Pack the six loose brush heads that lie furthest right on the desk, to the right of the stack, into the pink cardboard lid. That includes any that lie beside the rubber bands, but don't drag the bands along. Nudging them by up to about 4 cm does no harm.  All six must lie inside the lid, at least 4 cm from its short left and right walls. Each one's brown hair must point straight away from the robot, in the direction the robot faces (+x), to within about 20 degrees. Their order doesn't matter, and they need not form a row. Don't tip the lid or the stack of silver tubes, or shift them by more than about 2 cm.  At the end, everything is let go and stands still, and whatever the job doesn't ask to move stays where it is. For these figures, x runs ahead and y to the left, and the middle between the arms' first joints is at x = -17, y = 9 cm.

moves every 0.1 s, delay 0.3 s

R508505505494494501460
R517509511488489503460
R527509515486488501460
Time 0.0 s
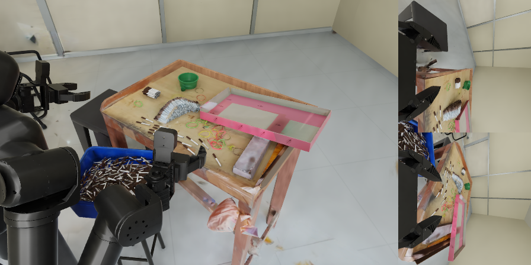C540 R492639401523525594597499476094e429664298 L389648494562531572577497436095e318673397

R529511517487488501460
R519510511491493501465
R518512511491493501476e540472497
R521517515488489501488e549461499
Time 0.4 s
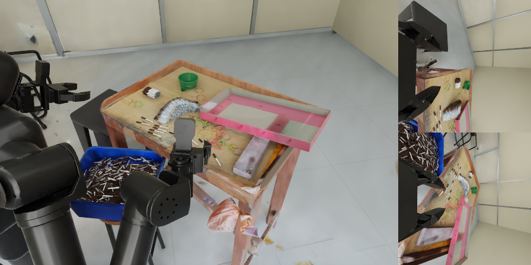C540 R500643406508541591600498491053e451659298 L389648494562531572577497436095e318673397

R520513509490493500500
R517516509491493499500
R517519511489490499500
R516517508490493500500
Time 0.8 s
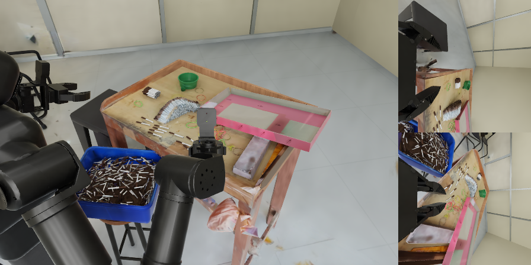C540 R507648411497554584600499504025e470646298 L389648494562531572577497436095e318673397

R512515505490493499500
R508515505490491498500
R509513504491492498500
R506512502490492498500
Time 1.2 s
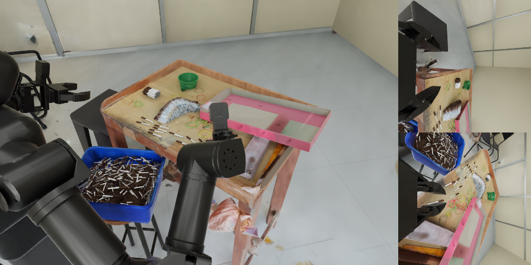C540 R513655415488565575599500516024e481635301 L389648494562531572577497436095e318673397

R504509500490491497500
R504507500491492497500
R503506500494496498500
R502504501497498499500
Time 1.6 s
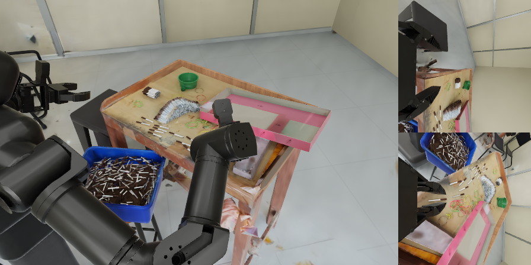C540 R515660416480576562595500531024e489623305 L389648494562531572577497436095e318673397

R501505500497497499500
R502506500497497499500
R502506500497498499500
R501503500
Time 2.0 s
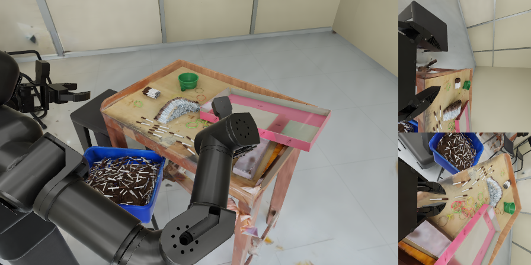C540 R516662416479580556594500535024e492619308 L389648494562531572577497436095e318673397

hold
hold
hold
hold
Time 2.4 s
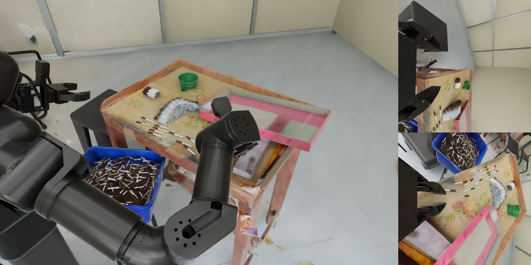C540 R516664416478582553593500538024e493618310 L389648494562531572577497436095e318673397

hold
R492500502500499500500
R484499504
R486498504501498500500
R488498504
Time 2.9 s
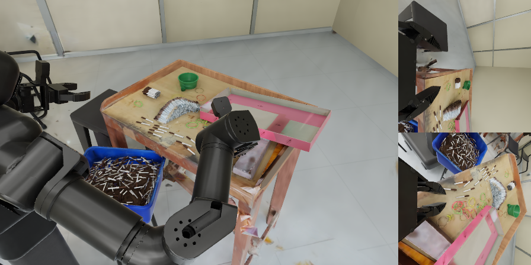C540 R516664416478582553593500538024e493618310 L389648494562531572577497436095e318673397

R488500503
R488500503
R491500503
R492499503
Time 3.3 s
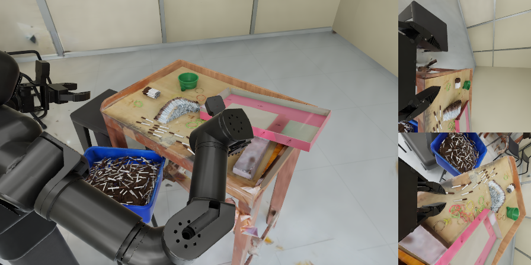C540 R511664417478582553592500539024e493619310 L389648494562531572577497436095e318673397

R492499503
R494499503
R495499503
R494500502
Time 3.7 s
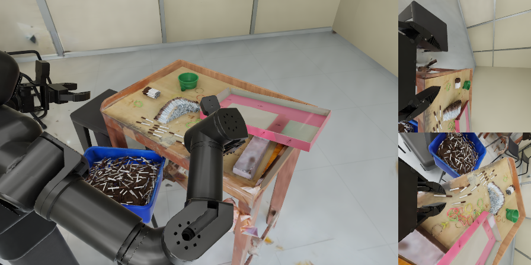C540 R508664418478582553592500539024e493620310 L389648494562531572577497436095e318673397

R492501502
R494501502
R496500502
R498500501
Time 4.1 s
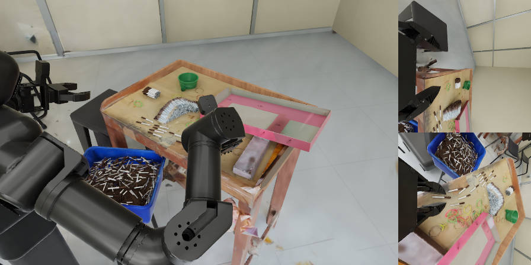C540 R506664419478582553592500539024e492621310 L389648494562531572577497436095e318673397

hold
hold
hold
hold
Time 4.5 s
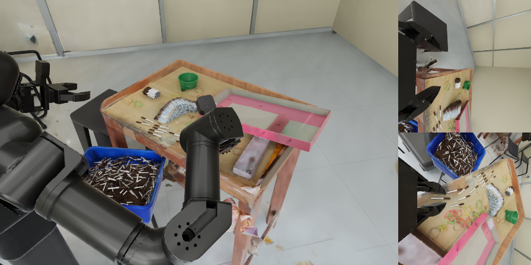C540 R505664419478582553592500539024e492621311 L389648494562531572577497436095e318673397

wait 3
R500502501500501500500
R499504502500502500500
R499505502500503500500
R499505501
R499505500
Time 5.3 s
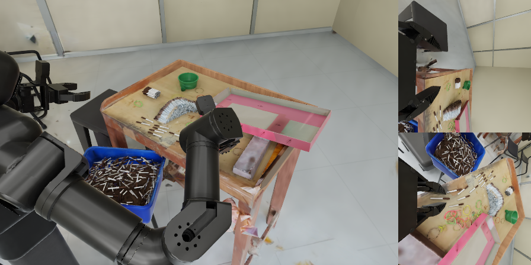C540 R505665419478582553592500538024e492622311 L389648494562531572577497436095e318673397

R500505500
R500505500
R501506500
R502506500
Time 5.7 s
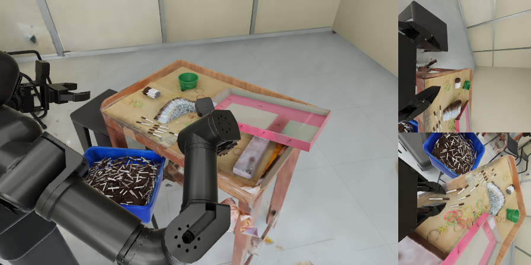C540 R504667420479582554593500537024e492623311 L389648494562531572577497436095e318673397

R502506499
R501505499
R501505499
R502505499
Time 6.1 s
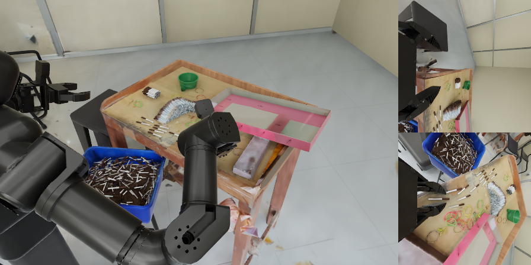C540 R504668420479582554593500537024e491624311 L389648494562531572577497436095e318673397

R502505499
R502504500
R502504500
R502505499
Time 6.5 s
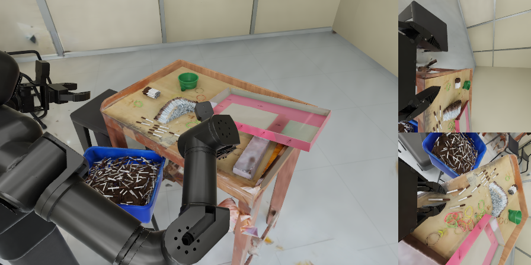C540 R504670420479582554593500537024e491625311 L389648494562531572577497436095e318673397

R502505499
R500500500
R500500500500500500500
hold
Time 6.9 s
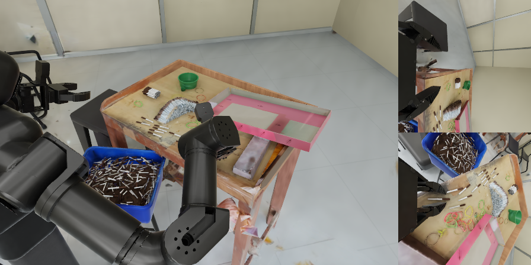C540 R504671420479581554593499537024e491625311 L389648494562531572577497436095e318673397

hold
R501501499500500500476
R501501499500500500476
R501501499500500500485
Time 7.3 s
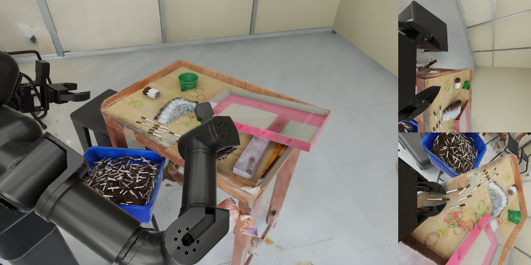C540 R504671421479581554593499537024e491625311 L389648494562531572577497436095e318673397

R501501499
R501501499
hold
R501495499
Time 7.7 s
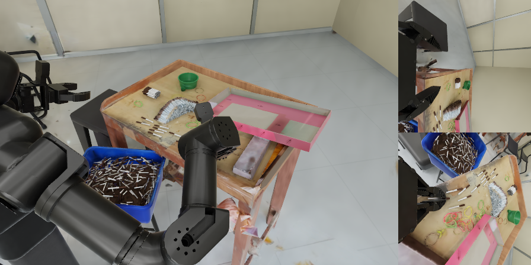C540 R504670421478581555593499537003e491625310 L389648494562531572577497436095e318673397

R501489499
R500477501
R499467502
R499477502
R499490502
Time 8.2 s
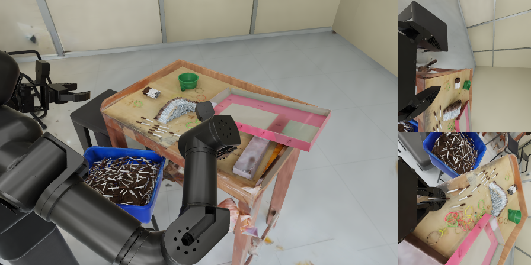C540 R504667420479581554593500537003e491624311 L389648494562531572577497436095e318673397

R498497501
R498497501
R498497501
R498498501
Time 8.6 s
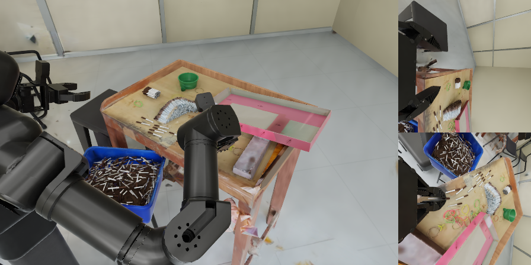C540 R505662420479581554593500537003e492622311 L389648494562531572577497436095e318673397

R499498501
hold
hold
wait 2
R507493505500509499498
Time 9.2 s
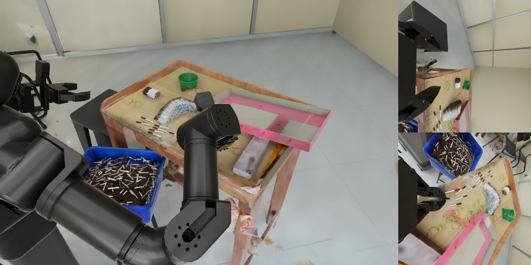C540 R504661420479581555593499537003e492622312 L389648494562531572577497436095e318673397

R513486510501517498498
R517481517503516498498
R522480521503514498498
R523484519502513499498
R523486519501512499498
R527488521501513498498e505492529
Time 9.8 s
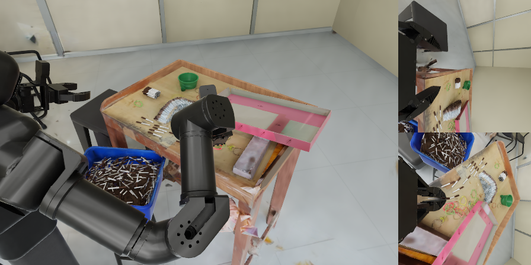C540 R511656425493581558598497517003e493625319 L389648494562531572577497436095e318673397

R527487523501513498498
R529488521501513499498
R531489520501513499498
R529493521500513499498
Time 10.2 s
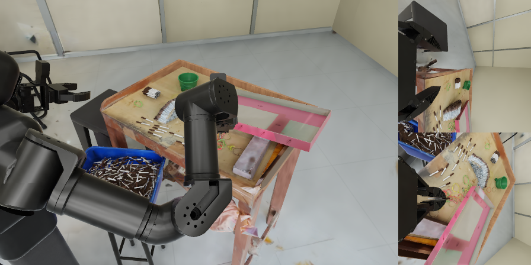C540 R522650434507580560600494496003e495623332 L389648494562531572577497436095e318673397

R516496513500508499498
R516498513500508500498
R525499518500511499498e498492526
R528498522500513499498
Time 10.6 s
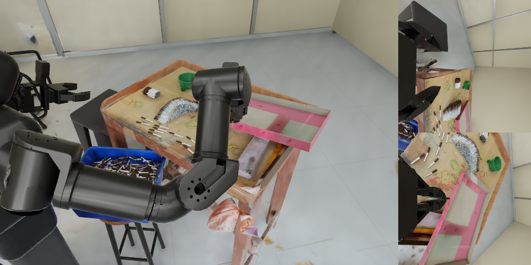C540 R532647441518579559598492481003e496617341 L389648494562531572577497436095e318673397

R516499514500507500498
R514504514500507500498
R526508516500512498498
R523511521500513499498e492493527
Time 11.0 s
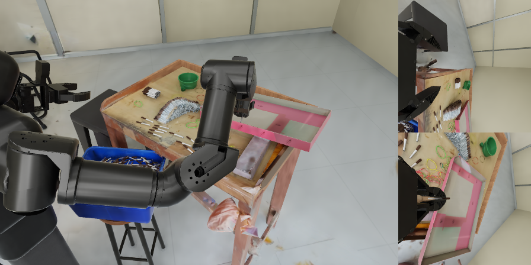C540 R541646447528578555594490467003e495615350 L389648494562531572577497436095e318673397

R519514515500510499498e495493517
R514518509500506500498
R509518506499504500498
R505516504
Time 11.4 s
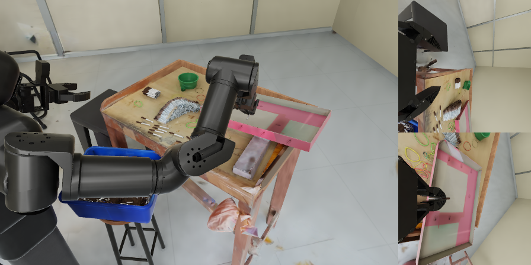C540 R550649454538577551587488453003e493613359 L389648494562531572577497436095e318673397

R502514503
R502513501
R501511501e502499497
R500509500e502498497
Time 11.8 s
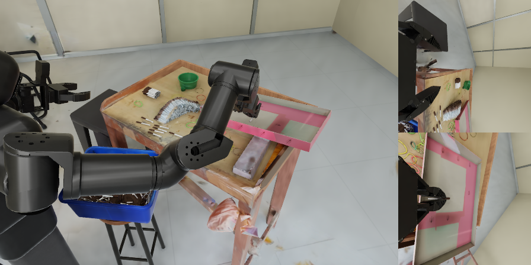C540 R554655457541577549585488449003e492613362 L389648494562531572577497436095e318673397

R504507497
R502505499
R501506499
R501507499
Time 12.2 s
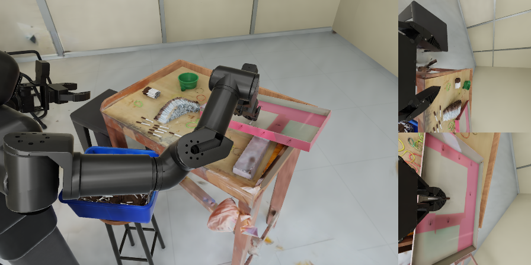C540 R554658457541577549585488449003e492613362 L389648494562531572577497436095e318673397

R501509499
R501507499
R500504499500500500516
R500502499500500500516
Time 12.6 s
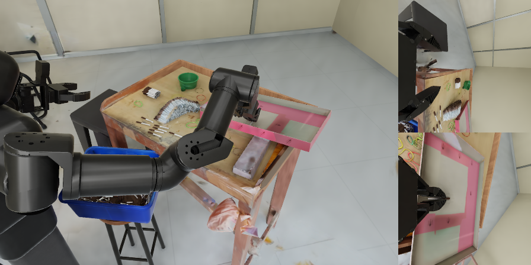C540 R554659457540577549585488449003e492614361 L389648494562531572577497436095e318673397

R501501499500500500512e502496498
R501500499500500500505
R503501497
hold
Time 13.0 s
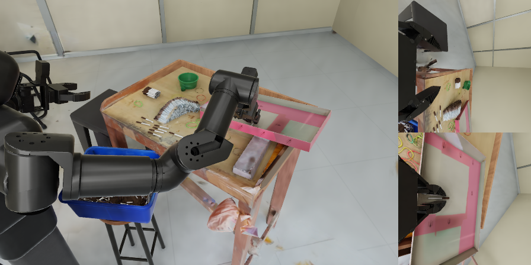C540 R553661458540577550585489449017e492614361 L389648494562531572577497436095e318673397

hold
hold
hold
hold
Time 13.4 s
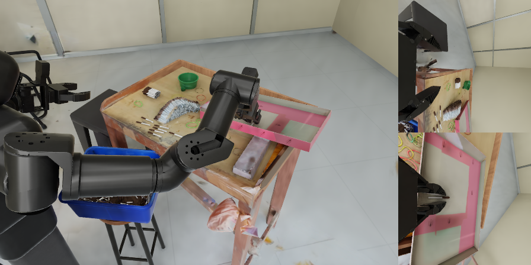C540 R554661457540577549585488449018e492614360 L389648494562531572577497436095e318673397

hold
R499489500500498500500
R497478499500495501500
R485472494500488501505
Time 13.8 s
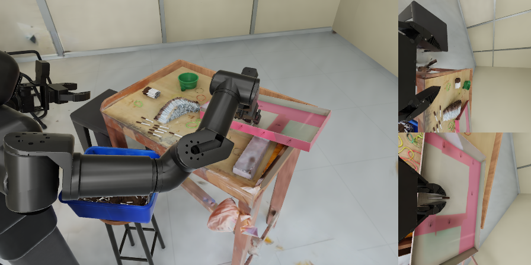C540 R554661457540577549585488449018e492613360 L389648494562531572577497436095e318673397

R473473488500482501505
R467485486499482501500
R466496486499484501500
R470503488499487501500
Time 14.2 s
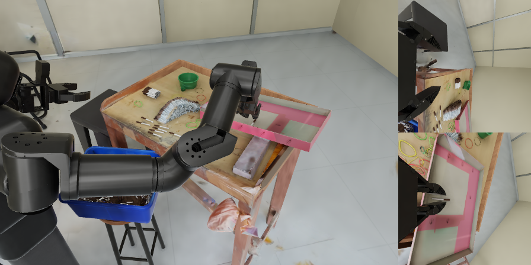C540 R550653455532578554591490460020e494610356 L389648494562531572577497436095e318673397

R473506487499487501500
R468508487499485502500e504494472
R473509487499487501500
R473510487499487501500
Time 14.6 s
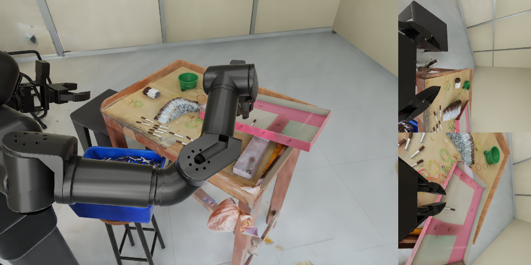C540 R537650450518579559598492481022e498608344 L389648494562531572577497436095e318673397

R469512487499485501500
R473513487498487501500
R474514488498487501500
R474514489499486501500
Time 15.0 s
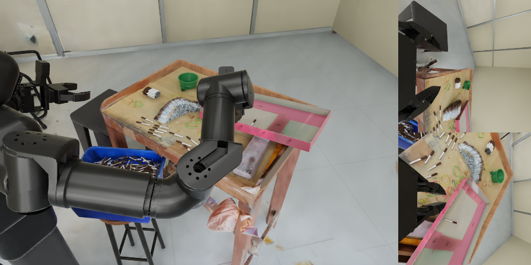C540 R524654444502580561600495504022e499606333 L389648494562531572577497436095e318673397

R478513489498488501500
R482512491498487501500
R485510494499486501500
R488509494498488501500
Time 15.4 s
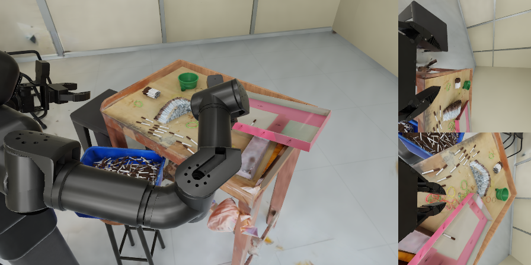C540 R515658440491580559598496520022e499606327 L389648494562531572577497436095e318673397

R491508495498487501500
R494506496499487501500
R495506497499489501500
R496503499499493500500
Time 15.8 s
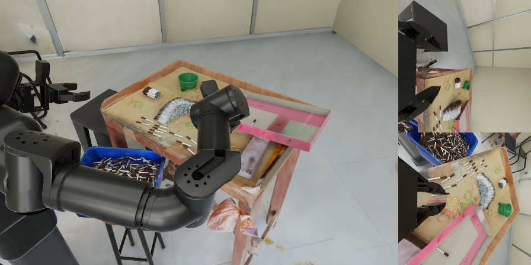C540 R509662437478581554592498539022e499606326 L389648494562531572577497436095e318673397

R496503500499497500500
R495504500500498500500
R495505499500497500500
R495506498499497500500
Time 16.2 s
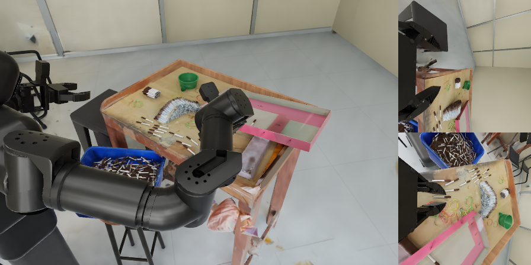C540 R507663436471582550586500551022e499606326 L389648494562531572577497436095e318673397

R497504498
R499502499
hold
hold
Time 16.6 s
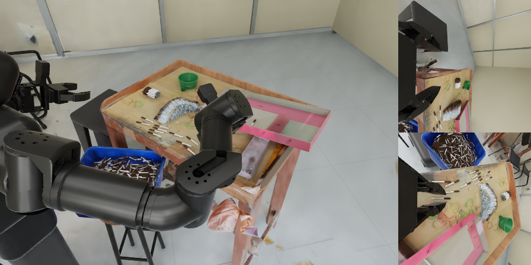C540 R506665436470582549585500553022e499607326 L389648494562531572577497436095e318673397

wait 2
R498507501500502500493
R498512501500504501493
R496512500500502501495
R498510501500501500500
R498507501
R497505501
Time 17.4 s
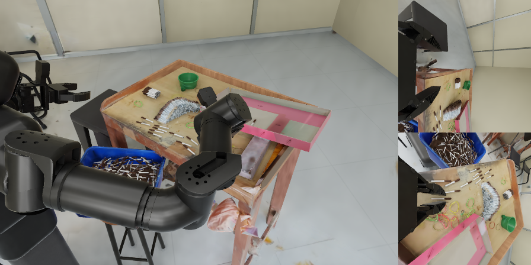C540 R506668436471582549586500551017e499607326 L389648494562531572577497436095e318673397

R498503501500500500484
R499501501500500500484
R499501500500500500491
hold
